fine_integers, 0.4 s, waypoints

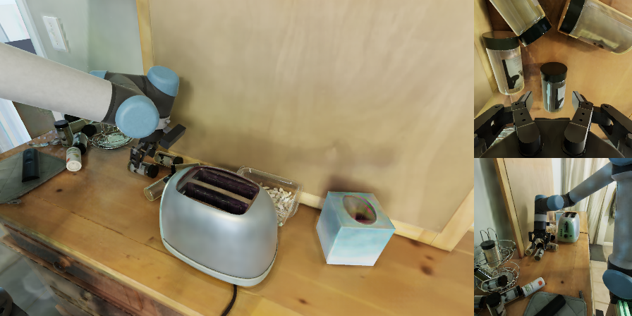R 489 -42 63, -4 37 -93, -99 -12 -1, 60. Camera 35 -561 526, 75 34 -57, 44 -90 5
48872,-4212,6303,-21461,18917,4044,5984

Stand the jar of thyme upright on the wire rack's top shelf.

48685,-4129,2570,-21469,18910,4097,5993
